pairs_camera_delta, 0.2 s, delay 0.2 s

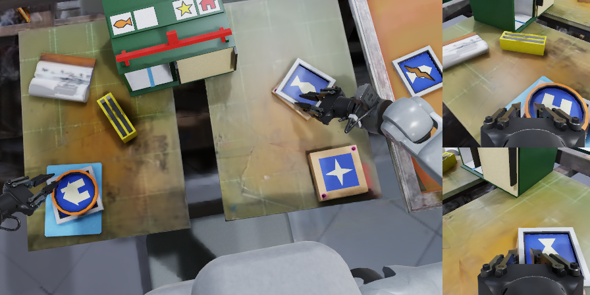R 200 -120 1169, -59 -21 78, 55 -81 20, 24. L -405 77 1120, 47 -35 81, 75 64 -16, 23. Camera 1153, 0 -24 -97

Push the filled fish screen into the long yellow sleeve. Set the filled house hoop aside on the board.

R: position x=-4 y=+2 z=+13 rotation rx=-0.4 ry=+0.2 rz=-0.2 grip=+1 | L: position x=+3 y=+1 z=+12 rotation rx=-0.3 ry=+0.0 rz=+0.0 grip=-1
